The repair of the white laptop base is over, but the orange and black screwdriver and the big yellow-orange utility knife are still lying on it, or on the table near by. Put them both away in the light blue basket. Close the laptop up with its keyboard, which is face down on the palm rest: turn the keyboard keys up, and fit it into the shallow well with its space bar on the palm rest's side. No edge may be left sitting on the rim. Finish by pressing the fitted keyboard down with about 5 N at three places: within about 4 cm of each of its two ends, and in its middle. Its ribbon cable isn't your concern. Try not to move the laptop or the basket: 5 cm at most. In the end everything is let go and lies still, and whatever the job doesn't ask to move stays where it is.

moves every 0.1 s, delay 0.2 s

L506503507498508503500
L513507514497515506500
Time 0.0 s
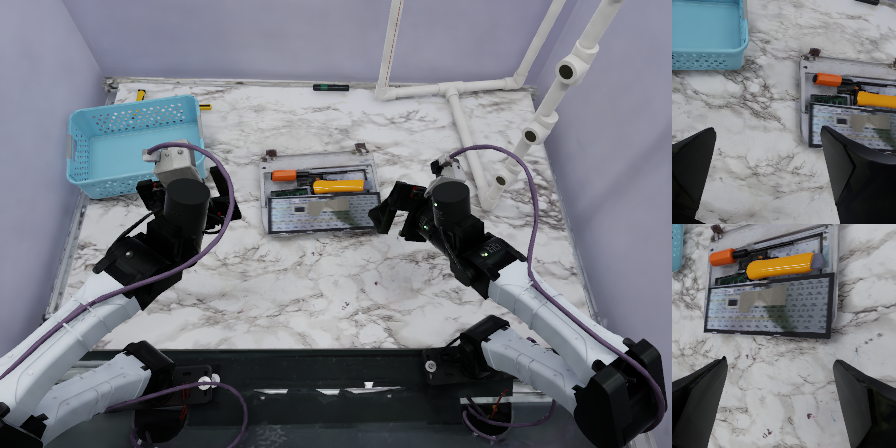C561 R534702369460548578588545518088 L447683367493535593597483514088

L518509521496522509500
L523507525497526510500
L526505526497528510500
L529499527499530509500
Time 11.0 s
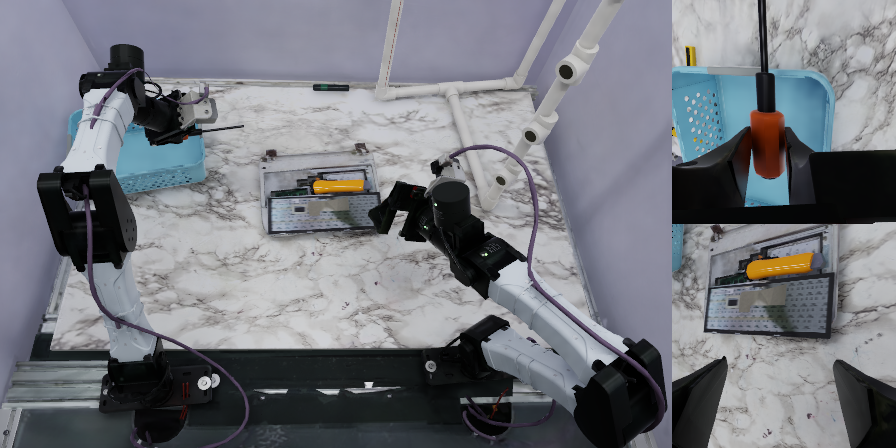C561 R534702369460548578588545518088 L421706417542581541523535409027

L477484515511503497490
L469486517511502497490
L473487517510501497490
L471491520510501497490
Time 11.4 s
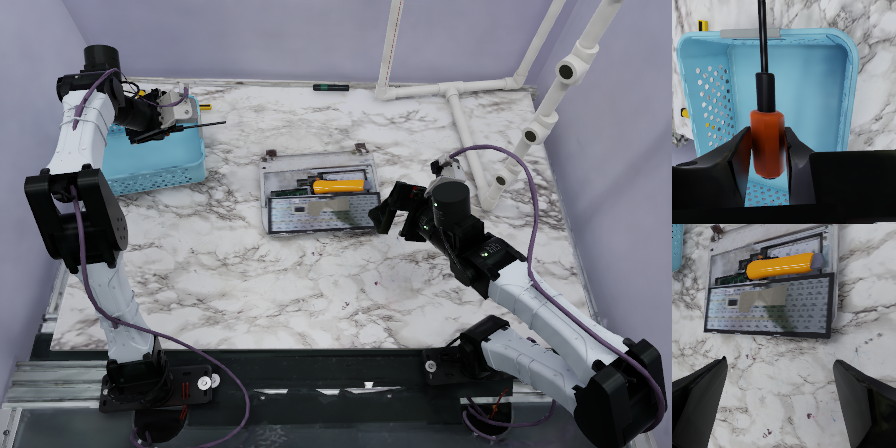C561 R534702369460548578588545518088 L412705418541579545523539411027

L472494520510502497490
L468495522510502497490
L465503522509501496490
L466510522507501496490
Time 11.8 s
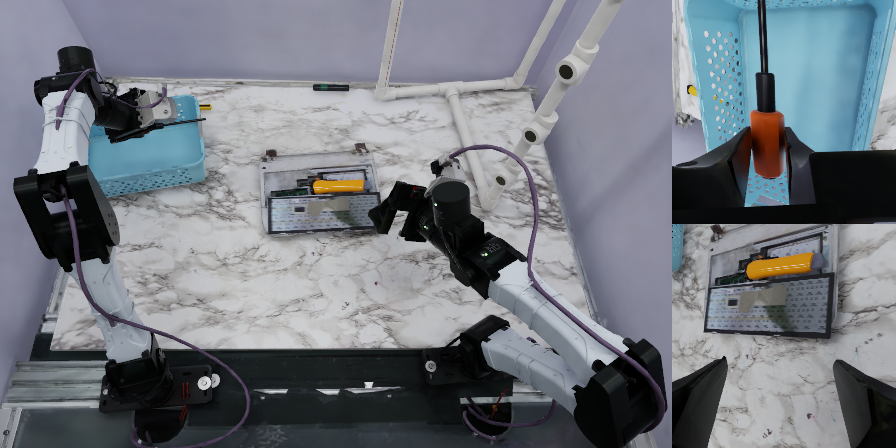C561 R534702369460548578588545518088 L401707420538578549524543413027

L477510519506502496490
L489518518503503495490
L497523517500503494490
L500525517499503493490
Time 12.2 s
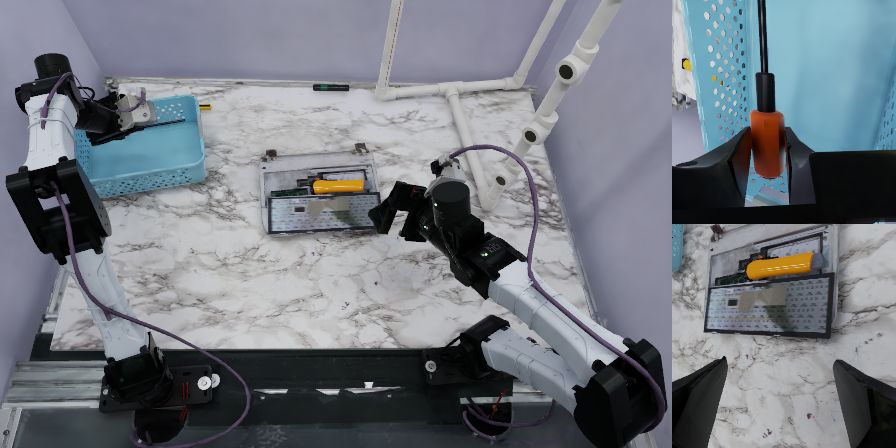C561 R534702369460548578588545518088 L389714423537579549526542413027

L501527515498502493490
L503526509497502493490
L504519507498501493490
L504512508499501493490
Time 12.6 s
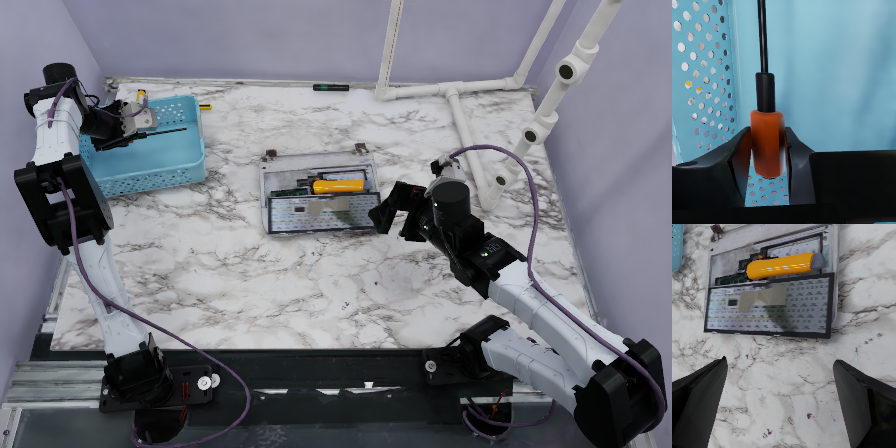C561 R534702369460548578588545518088 L388726426539581544525536410027

L504508508500501494490
L504502508501501494490
L505502505502501495490
L505501506503501495490
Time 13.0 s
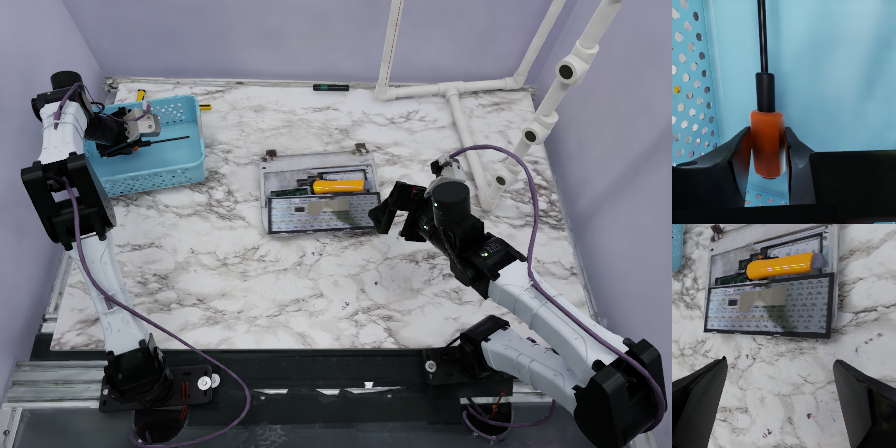C561 R534702369460548578588545518088 L388732427540582541526533409027

L505501506503501495490
L505505504502501495490
L505508504502501495490
L505510504502501495490
L505509504502501494490
